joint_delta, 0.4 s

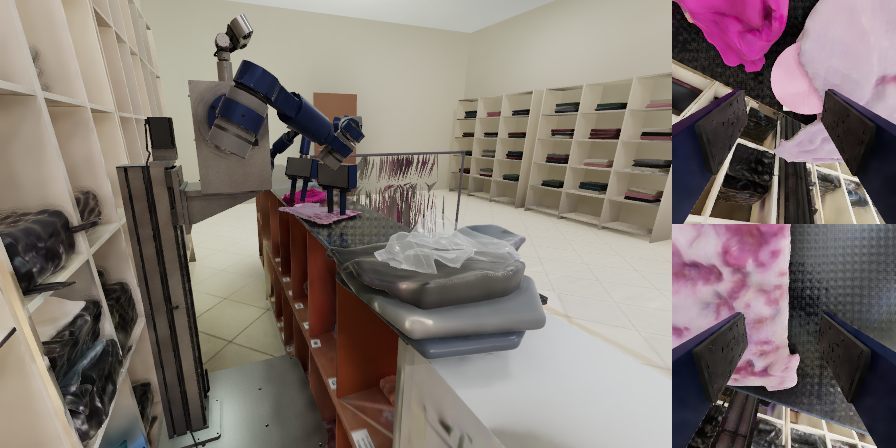R joints -28 124 -160 44 -132 95 44, 351 66 44, 0 0 -100, 45 -89 0, 52. L joints -120 -51 126 -131 -75 119 -101, 275 353 45, -22 -13 -97, 53 -85 0, 56. Camera -55 -997 320, 34 90 -28, 94 -35 0

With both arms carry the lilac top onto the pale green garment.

R454515552516415529492501 L519503500493517490512499
